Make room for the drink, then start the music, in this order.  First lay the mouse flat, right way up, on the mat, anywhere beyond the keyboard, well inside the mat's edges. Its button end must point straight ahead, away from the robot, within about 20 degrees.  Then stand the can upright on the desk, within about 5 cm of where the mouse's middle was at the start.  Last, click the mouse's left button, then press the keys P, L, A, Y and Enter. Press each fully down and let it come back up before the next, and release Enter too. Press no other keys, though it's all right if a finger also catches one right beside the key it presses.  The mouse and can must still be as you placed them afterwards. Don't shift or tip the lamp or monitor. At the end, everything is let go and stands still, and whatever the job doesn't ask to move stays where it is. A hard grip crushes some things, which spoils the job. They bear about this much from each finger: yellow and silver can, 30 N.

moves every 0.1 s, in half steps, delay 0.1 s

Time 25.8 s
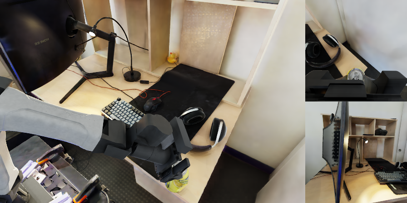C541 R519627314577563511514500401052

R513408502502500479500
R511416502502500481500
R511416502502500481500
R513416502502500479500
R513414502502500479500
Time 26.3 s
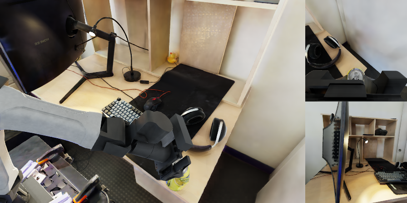C541 R519625314577562511514500401052

R511422502502500481500
R508442500501500485500
R502474502501500494500
hold
R498512500
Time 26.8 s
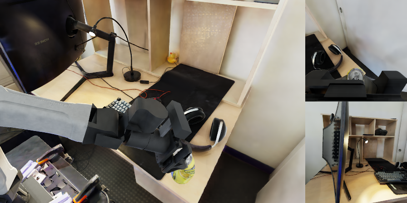C541 R521613314583555512514500401052

R498512500
R498512500
R498512500
R498512500
R498512500
R498512500
R498512500
R498512500
R498512500
R498512500
R498512500
R498512500
R498512500
R498510500
R498506500
hold
R498500511500498500500
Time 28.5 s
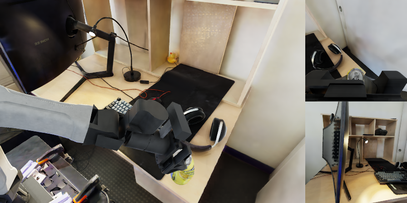C541 R520615314582555512514500401052

R498500519500496500500
R490500545500490500500
R485500568500484500500
R472498609500476500500
R464494631502470498500
R449492648502466498500
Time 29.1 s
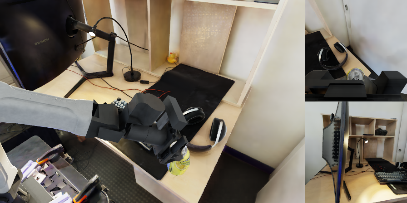C541 R518616325581556518522500403052

R438488656502462498500
R426482657502462498500
R420476654503460495500
R408474648503460495500
R401470641505462495500
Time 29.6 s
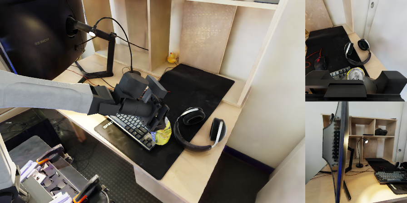C541 R504619358572558539548500412052

R392462637505460493500
R387458632507460493500
R379456621509462492500
R374456616509462492500
R365458605507462495500
